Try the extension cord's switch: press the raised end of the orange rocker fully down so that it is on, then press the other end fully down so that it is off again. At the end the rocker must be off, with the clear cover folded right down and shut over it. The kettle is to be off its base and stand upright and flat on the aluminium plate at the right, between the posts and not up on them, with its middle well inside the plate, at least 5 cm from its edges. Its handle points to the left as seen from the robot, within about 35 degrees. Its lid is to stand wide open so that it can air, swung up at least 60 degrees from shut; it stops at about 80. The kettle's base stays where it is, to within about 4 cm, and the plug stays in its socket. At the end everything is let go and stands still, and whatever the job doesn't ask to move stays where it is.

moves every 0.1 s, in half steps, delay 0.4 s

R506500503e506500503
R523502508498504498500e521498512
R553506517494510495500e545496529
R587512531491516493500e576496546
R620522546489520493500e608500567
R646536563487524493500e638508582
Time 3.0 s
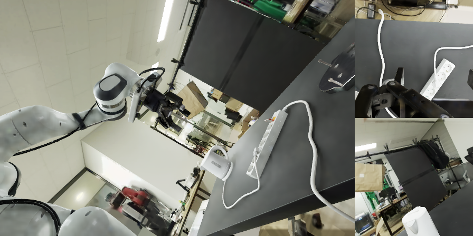C492 R532493399486599500450493586088e429397367

R667556577487528493500e663522595
R682578591489530491500e681540603
R687602603491532491500e691562604
R684624611495532493500e693584602
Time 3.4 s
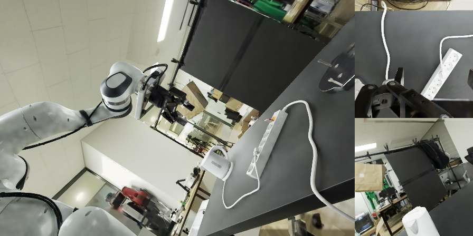C492 R542494403490600498455498589088e437397372

R677644618499532494500e689604597
R665658623501532494500e680624588
R649668619505532494500e665636577
R629670614509532495500e646644565
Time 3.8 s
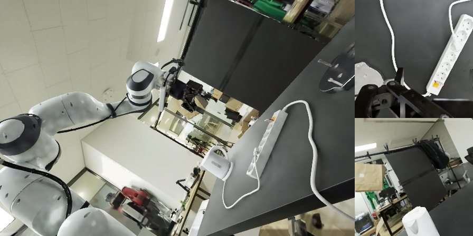C492 R565504415496600493468505595088e458401384

R610664602510530497500e625644553
R592650588510528497500e605638539
R575628574510526499500e584624529
R558600558510522499500e562602518
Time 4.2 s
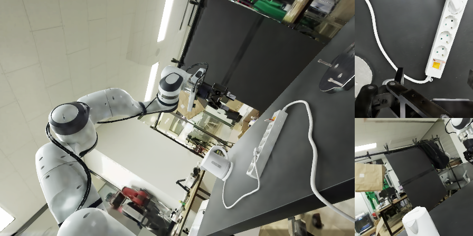C492 R586527433499600493483507598088e482416397

R544566541510516499500e543574510
R531532527508510499500e526544503
R520510516506506499500
R513498511506506501500
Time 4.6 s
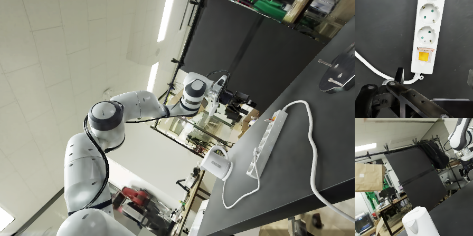C492 R596550445499600496495504600088e496433404

R507496509504504500500
R505498507
R501502506
R502502504
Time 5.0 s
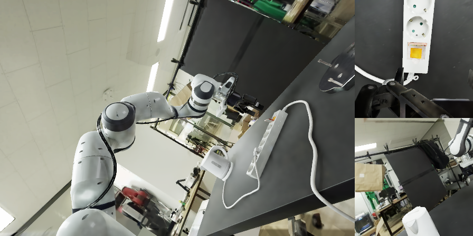C492 R600557448500600498499502600088e500441405

R500504502
hold
hold
hold
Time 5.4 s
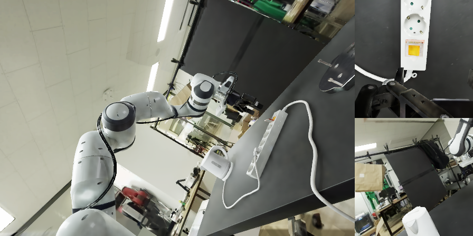C492 R601556449501600499500501600088e500441405

hold
hold
hold
hold
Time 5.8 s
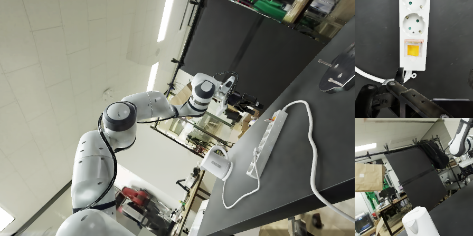C492 R601557449500600500501500600088e501441405

hold
R490516503500502502462
R481534506500502500462
R477548506500502500464
R478558504500500500474
R486544503500500496483
R494538501501500494492
R498534500
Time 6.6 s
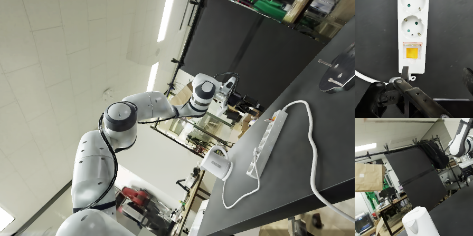C492 R600559449499600500502500600072e501442405

R500524500
R500524500
R502522500
R502518500
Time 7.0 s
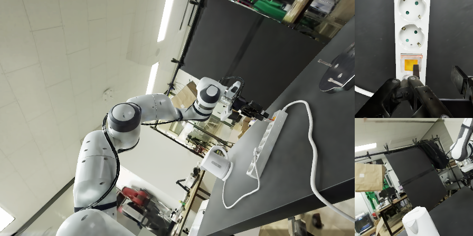C492 R598566450497600500502500600050e502445406

R502518500
R504520500
R504522500
R504524500
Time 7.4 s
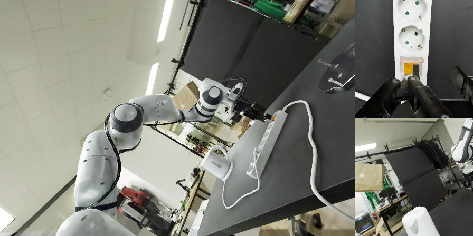C492 R597569449497600500502500600050e503446406

R506520503
R506514503
R506512501
R506512501
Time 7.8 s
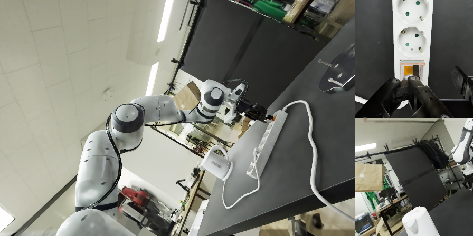C492 R597571449497600500502500600050e503447406

R506512501
R506512501
R504512500
R500512498
R496510496
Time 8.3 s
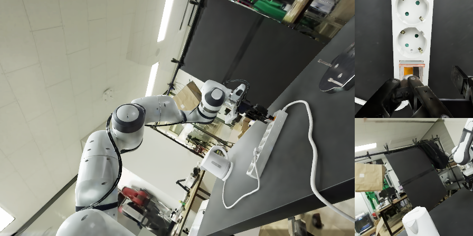C492 R597571450498600500502500600050e503448406

R495510493
R495510491
R495510491
R495510491
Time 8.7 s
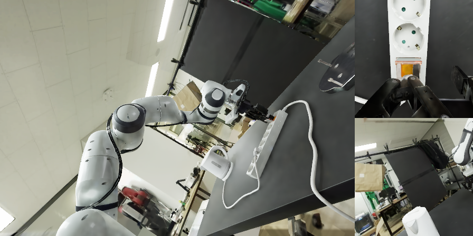C492 R598572451500600501502499600050e503448407

R495510491
R496480496
R500452500
R500452498
R500454496
R497462488
R494472481
R492478477
R490478479
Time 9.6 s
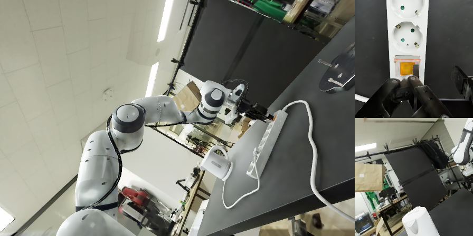C492 R599571451501600501502499600050e503448407

R490482481
R491486485
R493486487
R495482489
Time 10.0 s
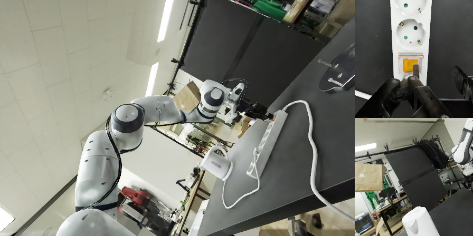C492 R599570449501600500502500600050e503447407

R497480492
R497480492
R497480492
R497480492
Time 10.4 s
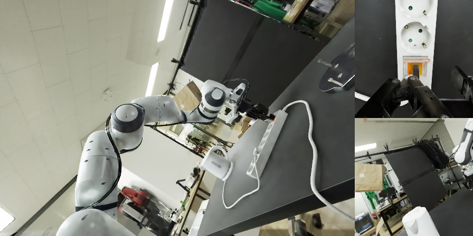C492 R599571448501600500503500600050e503447406

R497480492
R497482494
R494484497
R494490501
R494496503
R494500503
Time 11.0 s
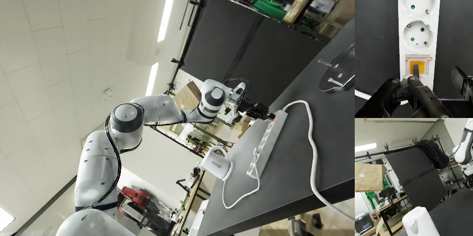C492 R599570447501600500503500600050e503446406

R496502504
R498502504
hold
hold
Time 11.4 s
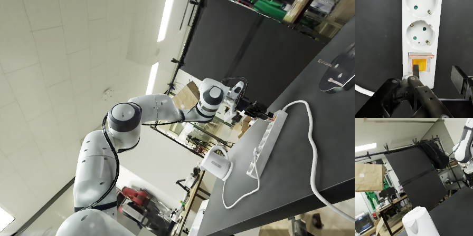C492 R599568447501600500502500600050e502445405

hold
hold
R500506500
R500512502
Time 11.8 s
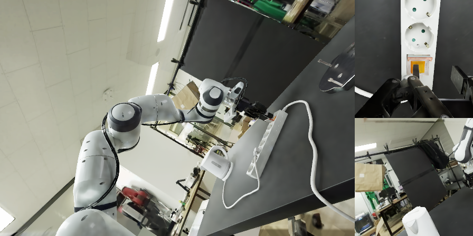C492 R598569447500600500501500600050e502445405

R500516502
R500522502
R502522500
R504524500
R506526503
R508522503
R508518503
R510514505
R512514505
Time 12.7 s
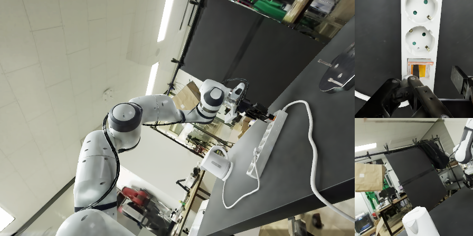C492 R597570447499600500501500600050e502445406

R512514505
R512514505
R512514505
R512514505
R510512505
R508510505
R508510503
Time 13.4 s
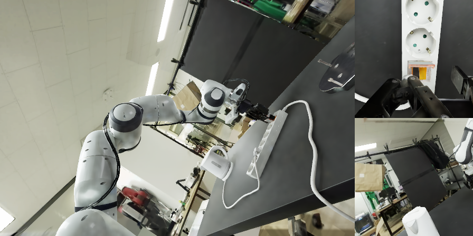C492 R597571447499600499501501600050e503446406

R506510503
R506510503
R504510502
R504510502
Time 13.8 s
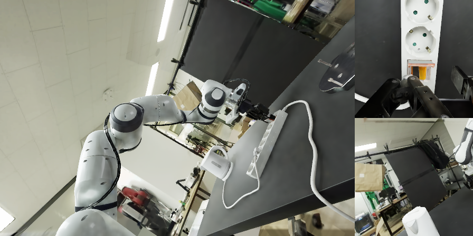C492 R597572447499600500501500600050e503446406

R504510502
R504510502
R504510502
R502510502
R502510502
R502510502
R502468498
R502428496
R498408496
R492394495
R458410496
R426434495497500506500
R398468494497500508500
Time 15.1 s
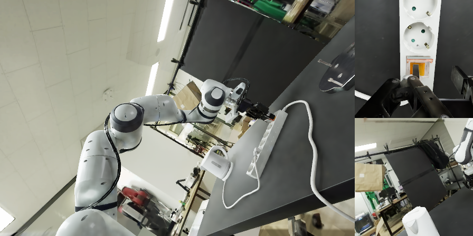C492 R599570448501600500501500600050e503446406

R384490492497502508500
R398510492
R417524488
R443526484
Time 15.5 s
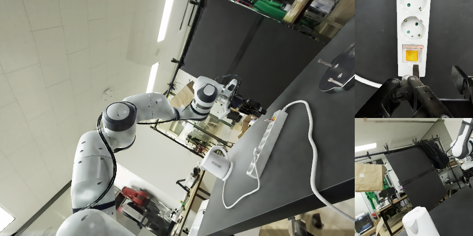C492 R598561449502600501501499600050e500440405

R465524484
R491508487
R511498489
R531488491
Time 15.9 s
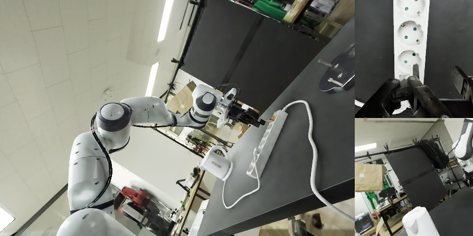C492 R587566450499600501500499600050e497436406

R547480493
R555480493
R551482491
R539484492
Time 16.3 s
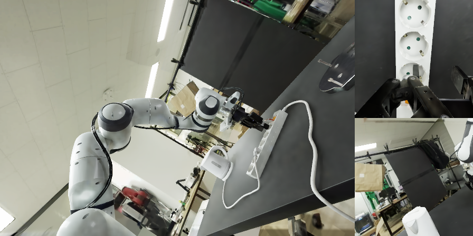C492 R586570449499600500501500600050e498438406

R533486493
R529488493
R521488492
R515490493
